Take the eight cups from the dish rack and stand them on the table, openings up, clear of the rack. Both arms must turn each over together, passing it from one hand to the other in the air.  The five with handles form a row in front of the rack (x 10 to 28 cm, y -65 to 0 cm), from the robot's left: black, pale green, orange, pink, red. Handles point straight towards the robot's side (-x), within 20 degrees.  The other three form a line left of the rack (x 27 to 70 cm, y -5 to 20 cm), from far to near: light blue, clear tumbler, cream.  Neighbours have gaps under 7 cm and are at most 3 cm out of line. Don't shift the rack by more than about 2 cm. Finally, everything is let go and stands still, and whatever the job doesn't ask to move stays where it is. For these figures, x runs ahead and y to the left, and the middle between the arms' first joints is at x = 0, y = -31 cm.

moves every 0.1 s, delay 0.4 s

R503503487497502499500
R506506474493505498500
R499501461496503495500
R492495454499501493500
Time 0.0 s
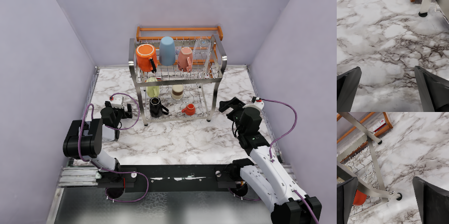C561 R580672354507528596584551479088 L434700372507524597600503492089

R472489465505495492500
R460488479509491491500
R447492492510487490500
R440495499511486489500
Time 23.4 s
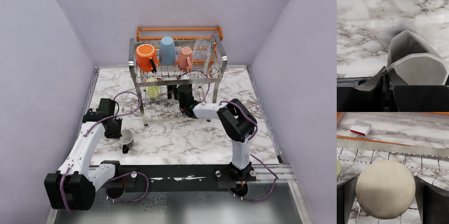C561 R515691397478526594598503522087 L437691319499597524600500502007

R501498502
hold
hold
hold
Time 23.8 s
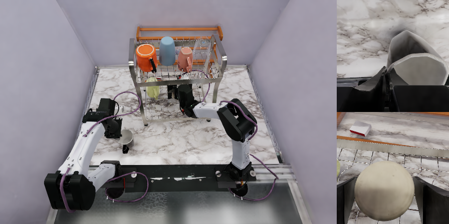C561 R515690398478525594597502522087 L437691319499597524600500502007

hold
hold
R500501499499500499460 L500500501501500500530
R500501499499500499460 L500500501501500500530
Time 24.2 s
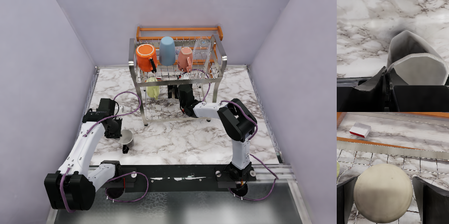C561 R515690398478525594597502523087 L437691319499597524600500502007

R500501499499500499460 L500500501501500500526
R500501499499500499460 L500500503
R500502499499500500460 L500500503
R500502499499500500460 L500500503
L500500503
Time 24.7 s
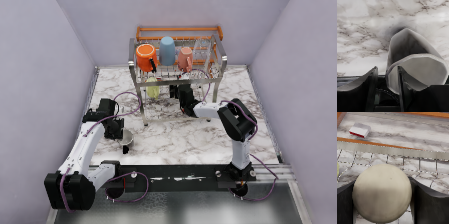C561 R515689398478525594597502522067 L437691318499597523600500502035

R500501499 L500498501
R500500499501500500490 L500496500500500500500
R499490500504501502490 L500488497
R499481501507501504490 L500481496498500500500
R498475500509501506490 L503471494497500498500
R498470498511501508490 L505467492496500497500
R499457486515501515490 L512459491496498491500
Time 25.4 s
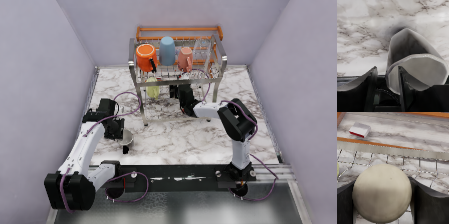C561 R515689398478525594597501522067 L437691318499597523600500502035

R502445474518501521490 L518453490496497486500
R503438454520500531490 L528448494499494477500
R501430441520499540490 L537447496502493471500
R498434435517500547490 L545460500503491463500
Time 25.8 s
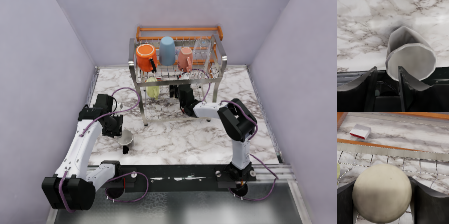C561 R515689398478523595597503522067 L438681320501597525600499501035

R496442435512500550490 L551470503503491459500
R493451439504500549490 L552475504504491455500
R493459441498500547490 L553474506506491454500
R492455447494499546490 L551476506506492452500
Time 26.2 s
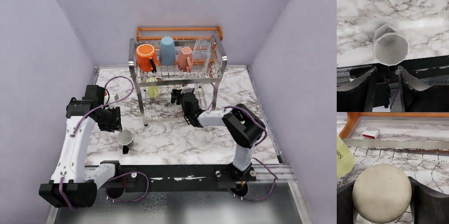C561 R516684381472511595595520526067 L445665321520593532597477507035

R491451450493499547490 L549475507505493452500
R490446455491499546490 L545476506505495452500
R489447457489498545490 L540475505504497454500
R490452459488497542490 L534475502504499456500
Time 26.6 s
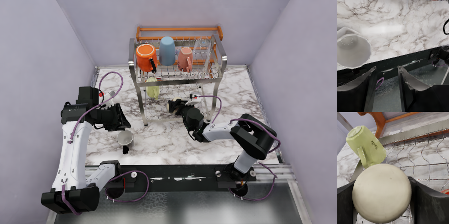C561 R511678362466503594581552527067 L457660322549577540580441515035

R491454462488496540490 L528474500504500459500
R492459466488496536490 L522475498503501463500
R493461469488497533490 L517475496503503466500
R494461471488497531490 L513475494502504470500
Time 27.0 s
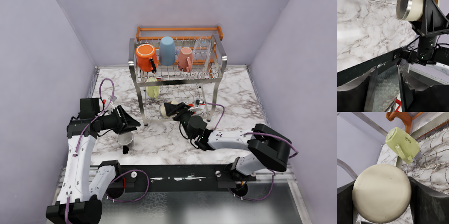C561 R504663348461498592553581524067 L468658322572551547548414518035

R494461473488497530490 L510477491502505473500
R496464475489497528490 L508481489501505476500
R496467477490497526490 L506484489501504479500
R498473481493498521490 L504490491500503484500
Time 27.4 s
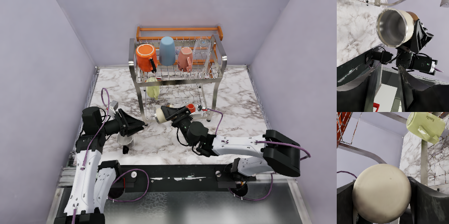C561 R499656337456499590529594515067 L473656321583524550518403517035

R500477485495498516490 L503493493500503488500
R503479491497500513490 L503494494500503493500
R505479496499501511490 L502497495501503496500
R506479498500501510490 L502498496501502498500
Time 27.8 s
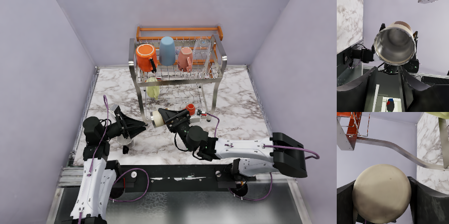C561 R495651330452500588511599506067 L475654319586507550497402519035

R506479498500501509490 L502500496
R506479498500501509490 L502503497
R506479498500501509490 L502504498
R505481498501501508490 L502504498
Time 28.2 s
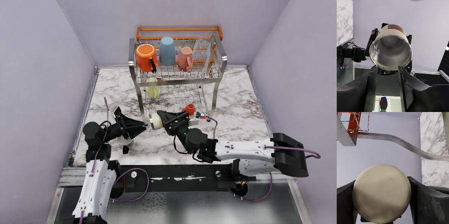C561 R495651328451500587507600504067 L475652319587502549492402519035

R503486499501501506490 L501502499
R501493500501501504490
R500496500
R499497500
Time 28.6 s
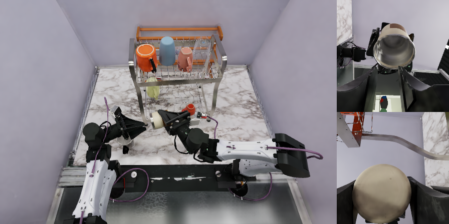C561 R496647327452498588503600503067 L475652318588501548491402519035

hold
hold
R498503500
R498504500
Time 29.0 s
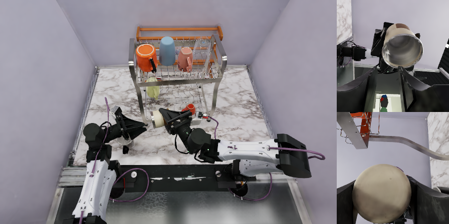C561 R496645327453496588499600504067 L475652318588501548491402518035

R498504500
R498505500
R498504500
R499504500
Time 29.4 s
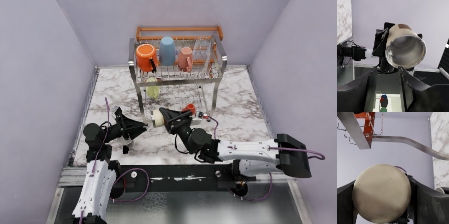C561 R496644327453495588498600504067 L475652318588501548491402518035

R499502500
hold
hold
L505498505502498500508
L510496510505497501508
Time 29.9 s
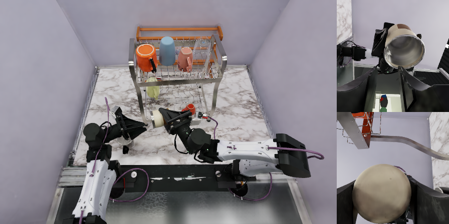C561 R496645327453496588498600504067 L475652318588501548491402518035

L517496513505498501506
L519495515506497501500
L519493515507496501500
L519489514508496500500
L518487511508496500500
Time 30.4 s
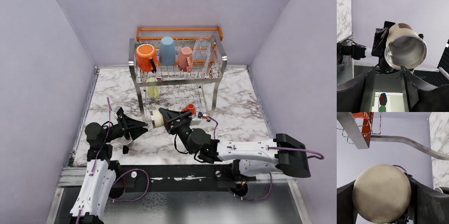C561 R496645327453496588498600504067 L479653318589502545492402520043

L517485509507496500500
L513485505507497500500
L510485503507498500500
L505485504507498499500
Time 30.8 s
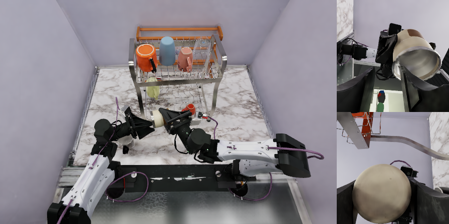C561 R496645327453496588498600504067 L485656320590504543493403524043

L502485504507498499500
L500484504508498499500
L500483503508498499500
L500482503508498499500
